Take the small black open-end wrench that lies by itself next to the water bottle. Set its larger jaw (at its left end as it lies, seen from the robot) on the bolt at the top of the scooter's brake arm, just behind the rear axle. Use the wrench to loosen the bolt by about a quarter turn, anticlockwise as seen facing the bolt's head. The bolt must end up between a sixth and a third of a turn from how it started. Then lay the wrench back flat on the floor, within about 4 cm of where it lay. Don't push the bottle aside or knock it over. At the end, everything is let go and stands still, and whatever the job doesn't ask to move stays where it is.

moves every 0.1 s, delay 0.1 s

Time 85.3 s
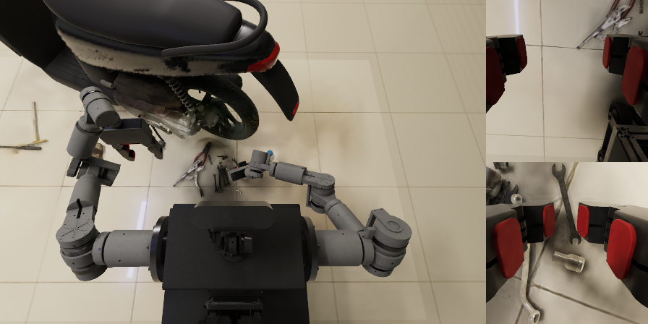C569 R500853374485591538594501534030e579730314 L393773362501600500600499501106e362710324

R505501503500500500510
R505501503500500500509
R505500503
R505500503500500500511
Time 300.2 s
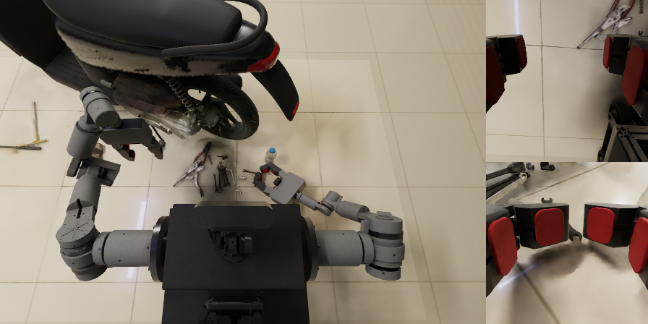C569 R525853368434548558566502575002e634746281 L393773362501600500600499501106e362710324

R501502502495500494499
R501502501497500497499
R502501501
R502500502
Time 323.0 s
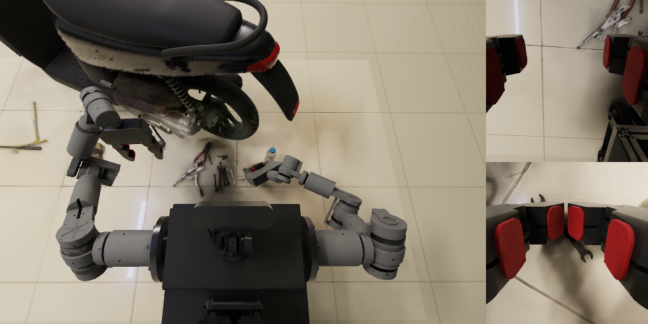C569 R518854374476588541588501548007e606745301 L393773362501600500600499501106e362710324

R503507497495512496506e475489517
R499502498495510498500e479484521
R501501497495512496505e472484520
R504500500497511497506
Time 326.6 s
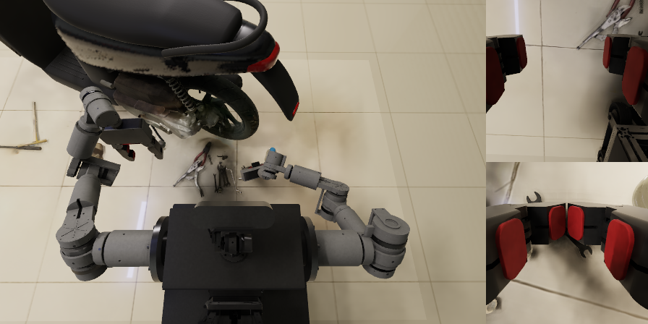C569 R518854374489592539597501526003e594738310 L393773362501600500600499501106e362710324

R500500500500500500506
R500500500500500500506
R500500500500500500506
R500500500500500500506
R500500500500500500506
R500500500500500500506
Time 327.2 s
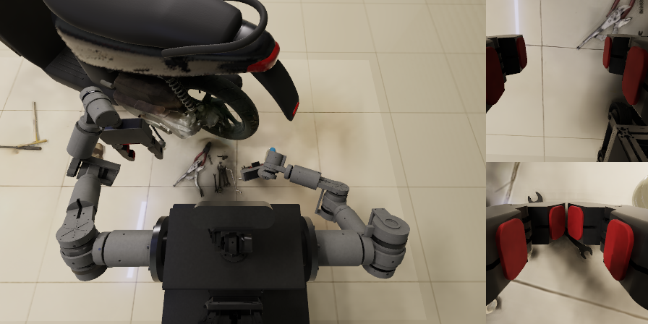C569 R518854374489592539597501526008e594738310 L393773362501600500600499501106e362710324

R501500500500500500506
hold
hold
hold
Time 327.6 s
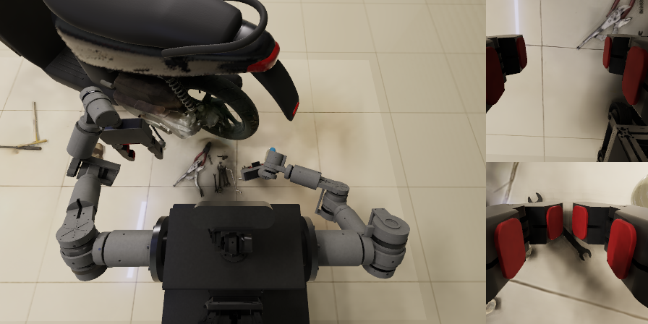C569 R518854374489591539597501526010e594738310 L393773362501600500600499501106e362710324

hold
hold
hold
hold
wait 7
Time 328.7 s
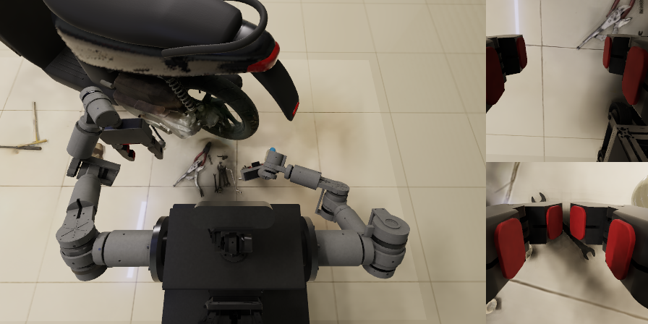C569 R518854374489591539597501526008e594738310 L393773362501600500600499501106e362710324

hold
R499500500500500500506
R500500500500500500506
R500500500500500500506
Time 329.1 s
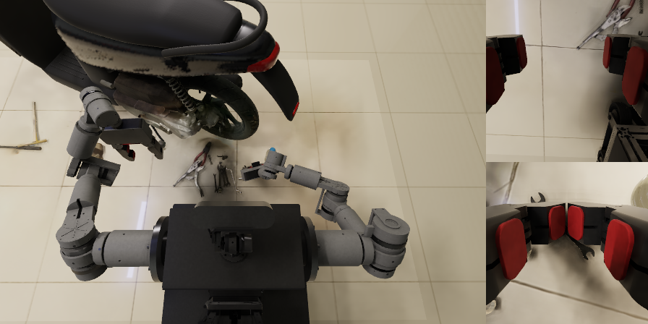C569 R519854374489592539597501526003e594738310 L393773362501600500600499501106e362710324

R500495500500500500506
R500490500500500500506
R500489498501495500506
R499490496502490501506e522491509
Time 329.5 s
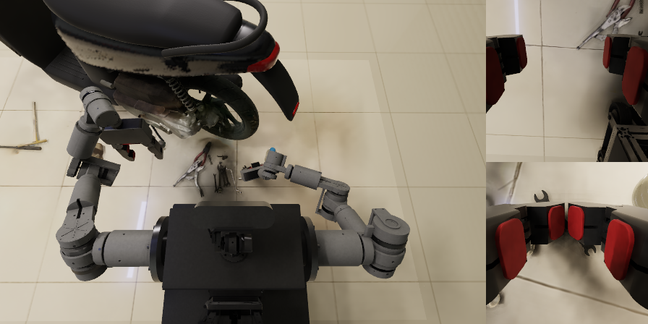C569 R518852373488592538596501528003e596737311 L393773362501600500600499501106e362710324

R500492495503488501506e526490509
R500492494503487501506
R502494494506487503540
R504496494508488505540
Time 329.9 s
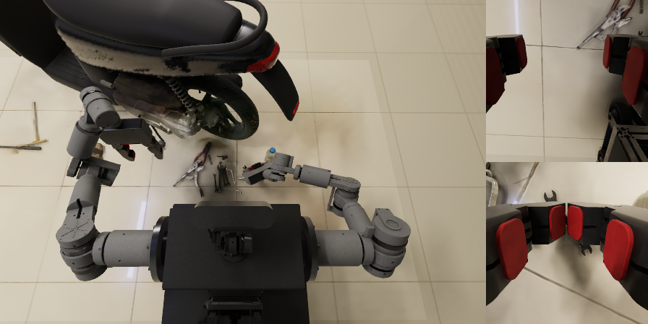C569 R517848371479589540590501544020e606735312 L393773362501600500600499501106e362710324

R504498493509488506518
R506498493509488506508
R505497493509487506500e540500480
R505498493509487506514
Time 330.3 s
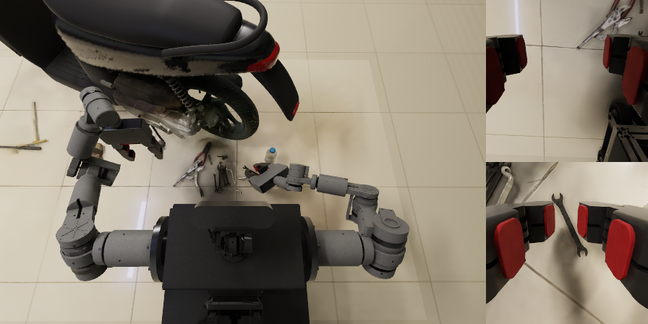C569 R519846369464581547581502559050e623738303 L393773362501600500600499501106e362710324

R507498494510490508500
R510499494510493509508e524538407
R515503492509495510507e522517431
R513503492509495510500
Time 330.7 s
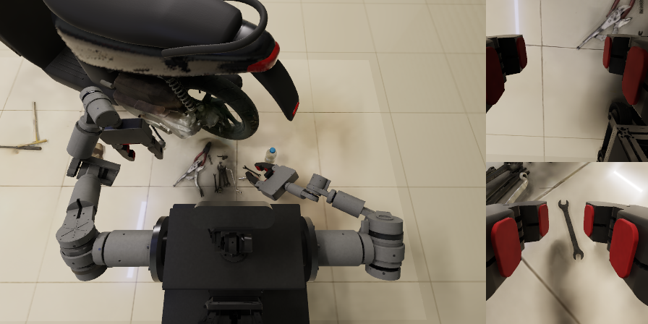C569 R521845367448569551571501571048e635746281 L393773362501600500600499501106e362710324

R506499496506497507513
R505498497505497506500
R505498497506496507500
R505498497506496506514
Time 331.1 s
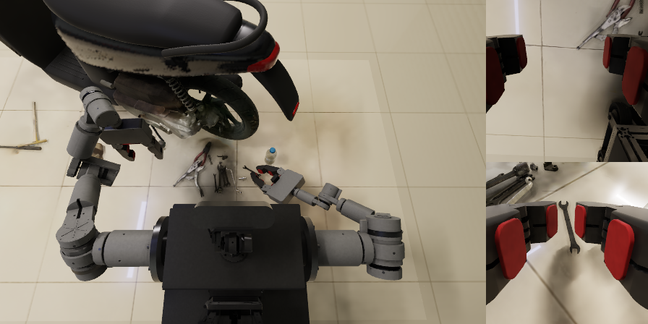C569 R524844365438557555567501574046e640745272 L393773362501600500600499501106e362710324

R505501498506498507500
R504501500507500509500
R504502500507500508516e490506504
R502501500506500507500e489504511
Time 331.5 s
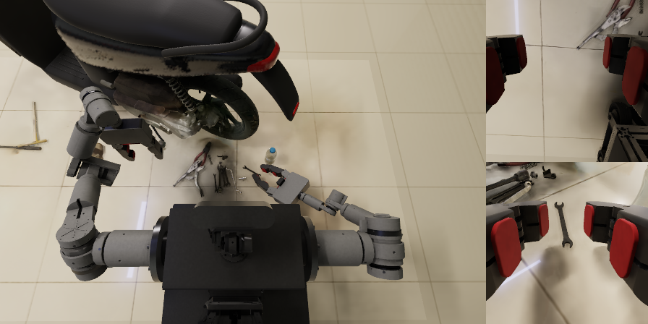C569 R528846364432546558565501576052e639747270 L393773362501600500600499501106e362710324

R504499504505501507508
R503500502505501506507
R501500501504501506500
R499500499502500504514e487504509
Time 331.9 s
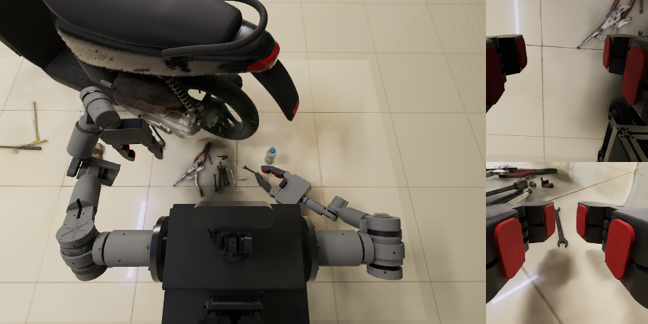C569 R530846366430535562566500575048e633749273 L393773362501600500600499501106e362710324

R498500499e494500511
R501502501
R500502502501500500513
R499503501
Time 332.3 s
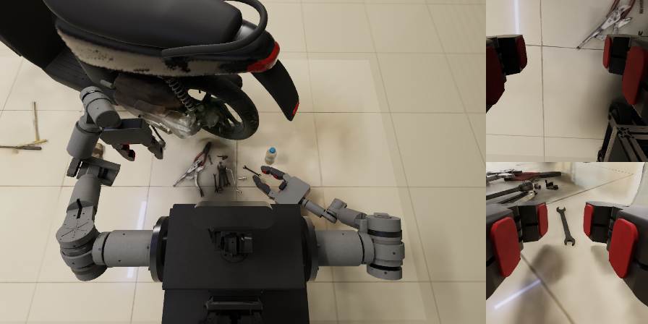C569 R529848364428532562565501576055e630750275 L393773362501600500600499501106e362710324

R499503500500500500506
R499502500500500500513
R500503500
R500503500500500500512
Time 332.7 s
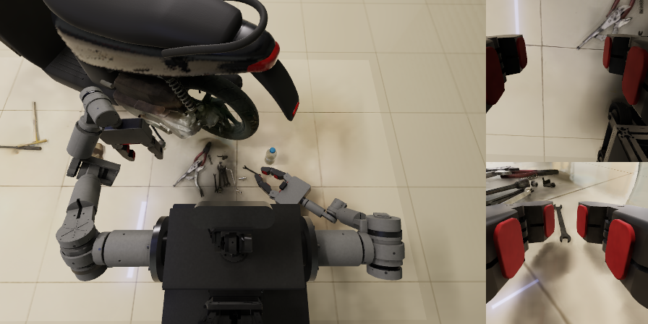C569 R530849365429532562566500575048e628751275 L393773362501600500600499501106e362710324

R499503500
R499502499
R499501499500500500514e500499505
Re500498505
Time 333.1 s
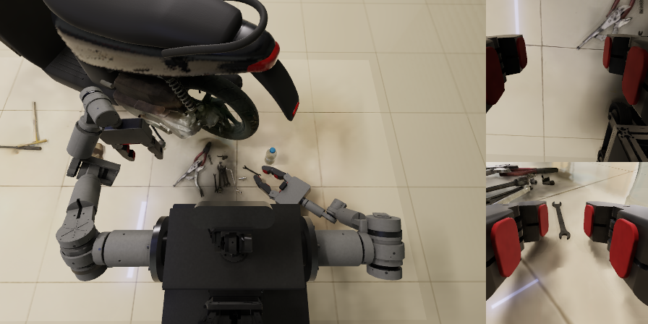C569 R530850365429532562566500575056e627752276 L393773362501600500600499501106e362710324

hold
R500499501500500500517
hold
R500500500500500500507
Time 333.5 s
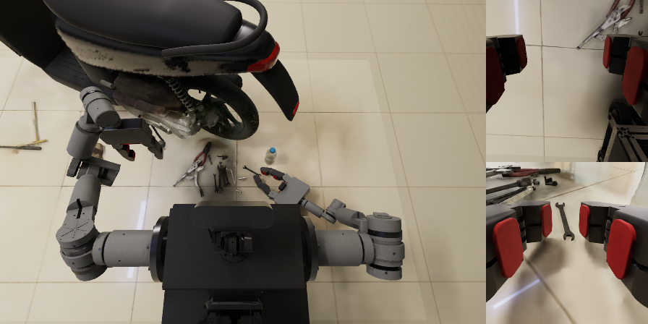C569 R528850364428532562565501576048e626751277 L393773362501600500600499501106e362710324

R500500500500500500508
hold
R500500500500500500512
hold
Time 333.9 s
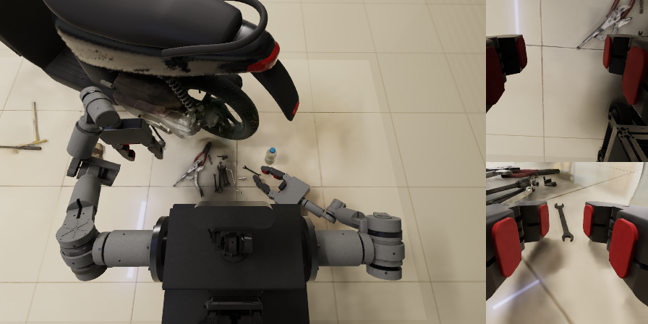C569 R529850365428532562566501575056e626751277 L393773362501600500600499501106e362710324

hold
R500500500500500500514
hold
R500500500500500500505
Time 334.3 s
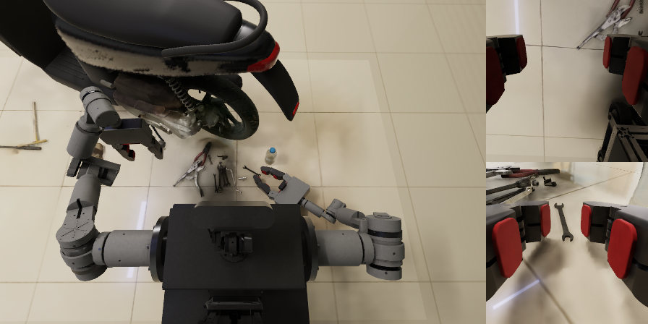C569 R529850365428532562566501575047e626751277 L393773362501600500600499501106e362710324

R500500500500500500513
hold
R500500500500500500509
R500500500500500500506
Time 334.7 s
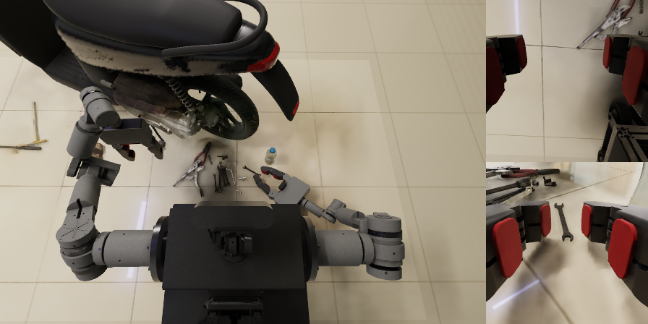C569 R529850365428532562566501575054e626751277 L393773362501600500600499501106e362710324

hold
R500500500500500500515
hold
hold
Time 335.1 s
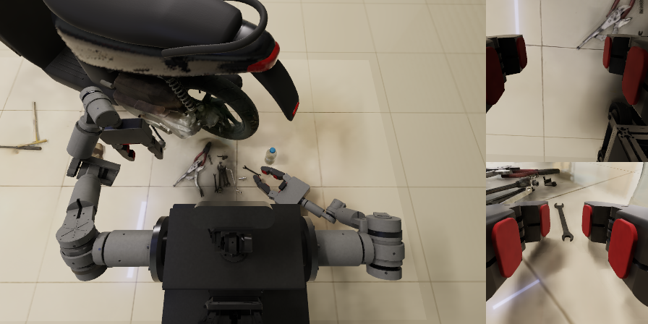C569 R529850365428532562566501575046e626751277 L393773362501600500600499501106e362710324

R500500500500500500517
hold
R500500500500500500506
R500500500500500500510
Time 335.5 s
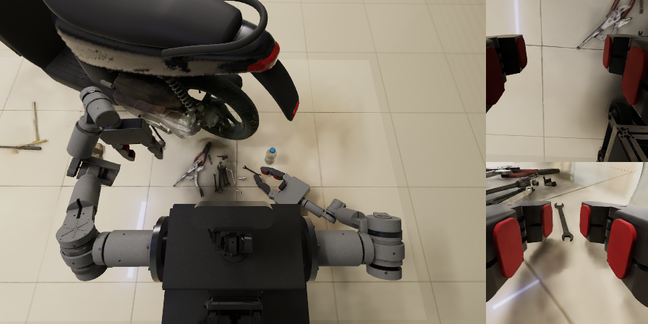C569 R529850365428532562566501575052e626751277 L393773362501600500600499501106e362710324

hold
R500500500500500500513
hold
hold
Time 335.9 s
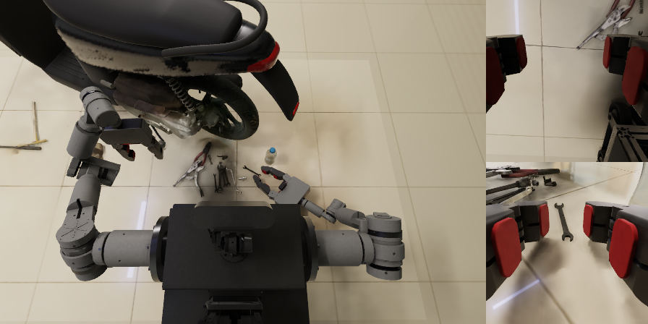C569 R529850365428532562566501575045e626751277 L393773362501600500600499501106e362710324

R500500500500500500514
hold
R500500500500500500505
R500500500500500500512
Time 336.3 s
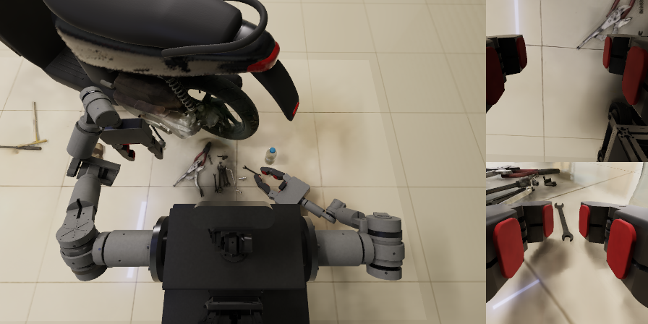C569 R529850365428532562566501575051e626751277 L393773362501600500600499501106e362710324

hold
R500500500500500500510
R500500500500500500505
hold
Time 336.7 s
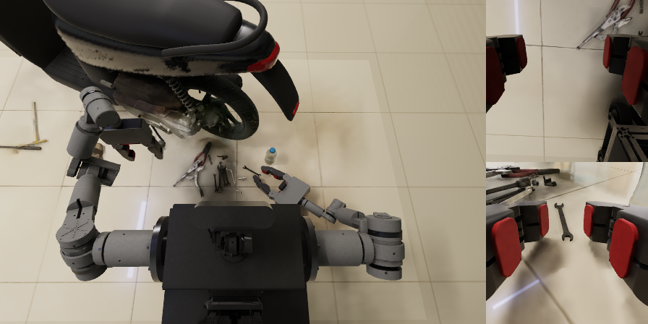C569 R529850365428532562566501576047e626751277 L393773362501600500600499501106e362710324

R500500500500500500514
hold
hold
R500500500500500500517
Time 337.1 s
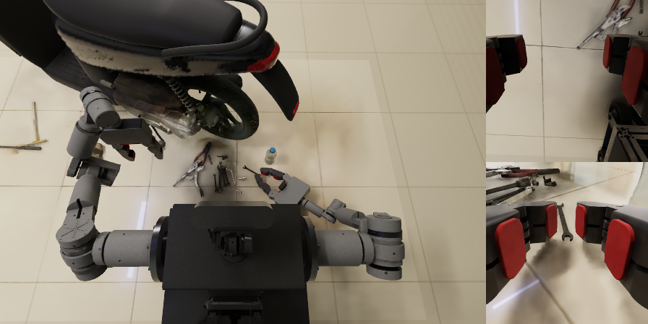C569 R529850365428532562566501576046e626751277 L393773362501600500600499501106e362710324

hold
R500500499500500500505
R500500500500500500513
hold
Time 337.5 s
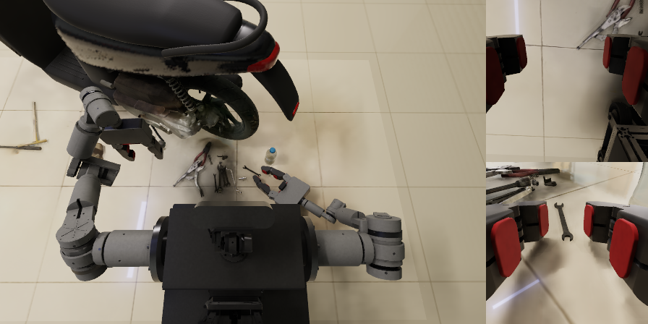C569 R529850365428532562566501576052e626751277 L393773362501600500600499501106e362710324

R500500500500500500508
R500500500500500500506
hold
R500500500500500500515
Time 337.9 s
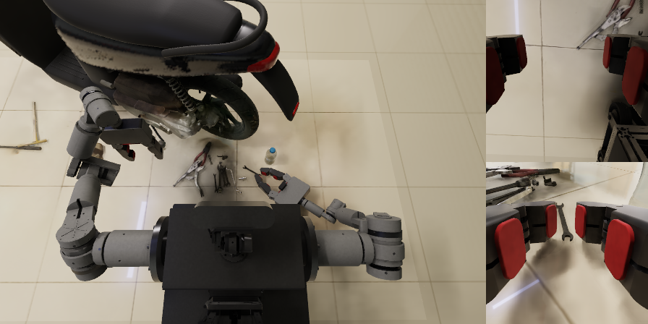C569 R529850365428532562566501576047e626751277 L393773362501600500600499501106e362710324

hold
hold
R500500500500500500517
hold
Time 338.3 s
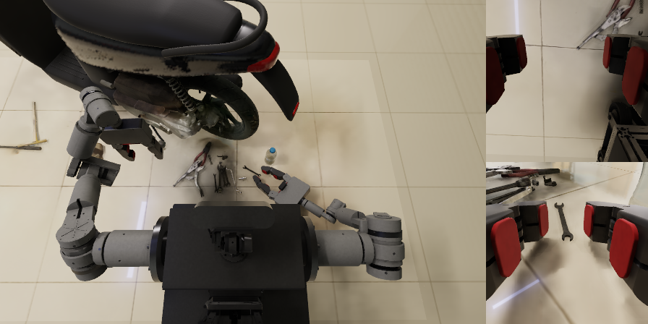C569 R529850365428532562565501576054e627751277 L393773362501600500600499501106e362710324

R500500500500500500507
R500500500500500500512
hold
R500500500500500500513
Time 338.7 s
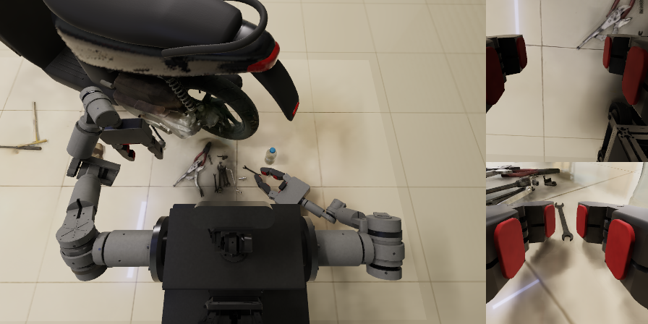C569 R529850364428532562565501576048e627751277 L393773362501600500600499501106e362710324

hold
hold
R500502500500500500510
R499503500500499501493
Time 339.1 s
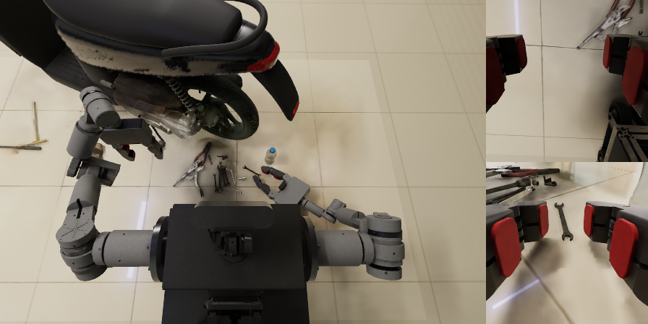C569 R529850365428532562566500576053e626751277 L393773362501600500600499501106e362710324

R499503500499499501505
R498502500500499500512
R499503500
R499502499500500500510
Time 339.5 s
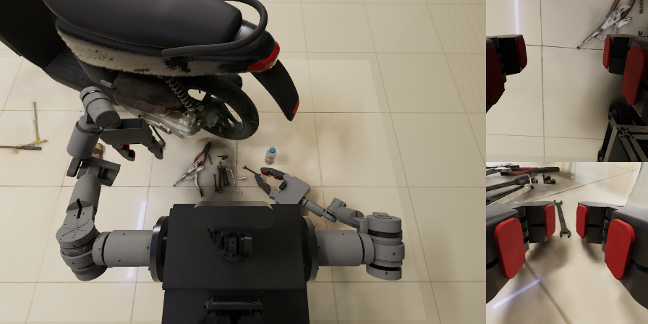C569 R529851365428532561565501576044e624752278 L393773362501600500600499501106e362710324

R500501500
R500502500
R500503500500500500514
R500502500
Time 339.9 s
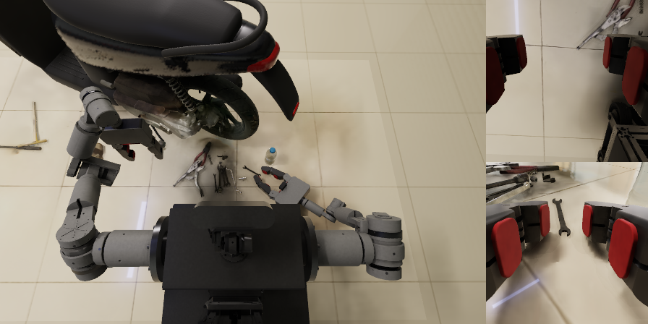C569 R529852365428532561565501576053e622752278 L393773362501600500600499501106e362710324

R500502500
R500503500500500500517
R500503500
R499502499500500500507
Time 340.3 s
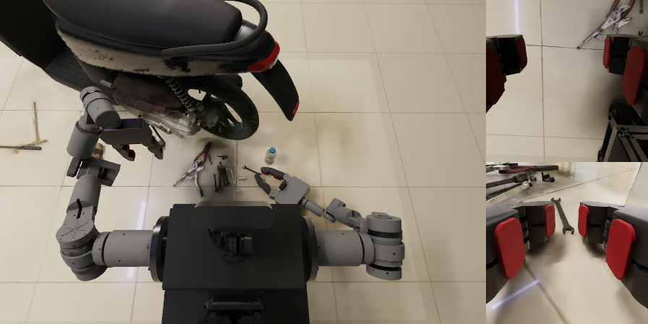C569 R530853366428532562565501576046e620753278 L393773362501600500600499501106e362710324

hold
R500501500
R500501500500500500512
hold
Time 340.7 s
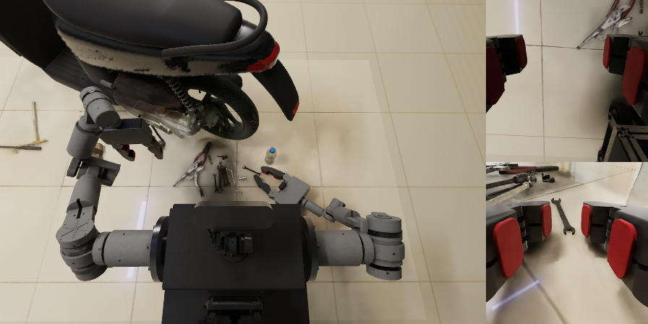C569 R529853366428531562565501576044e619753278 L393773362501600500600499501106e362710324

R500500500500500500510
hold
R500501500499500500506
hold
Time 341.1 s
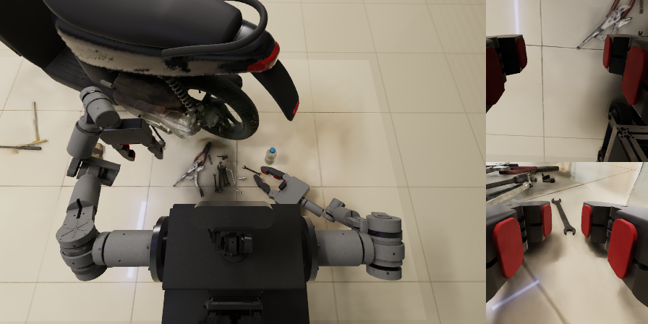C569 R529853366428531562565501576048e619753278 L393773362501600500600499501106e362710324

hold
hold
hold
hold
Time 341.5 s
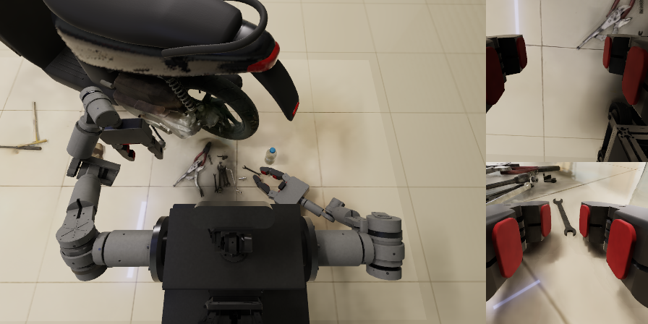C569 R528853366428532561565501576050e619753279 L393773362501600500600499501106e362710324

hold
hold
hold
hold
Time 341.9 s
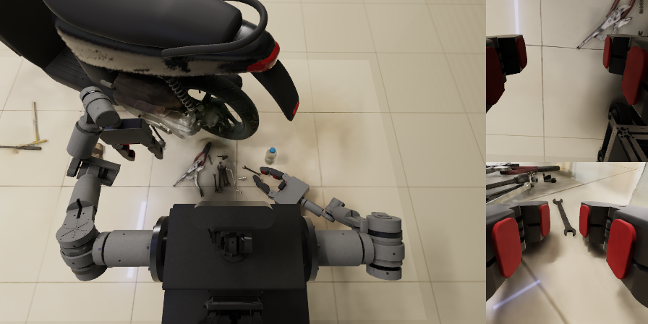C569 R528853366428532561565501576048e619753279 L393773362501600500600499501106e362710324

hold
hold
hold
hold
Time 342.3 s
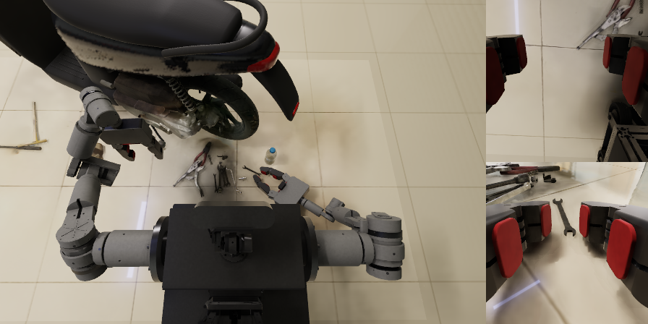C569 R528853366428532561565501576047e619753279 L393773362501600500600499501106e362710324

R500500500500500500505
hold
hold
R500500500500500501506
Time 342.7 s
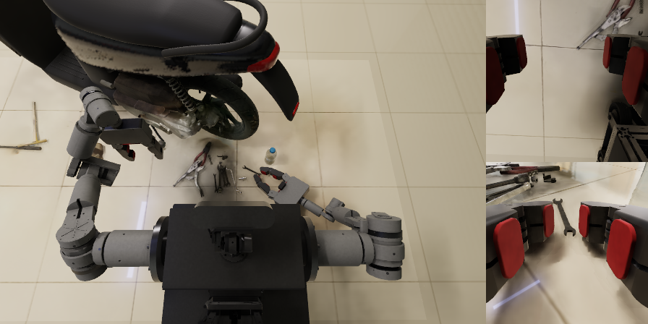C569 R528853366428532561565501576047e619753279 L393773362501600500600499501106e362710324

hold
hold
R500500500500500500506
hold
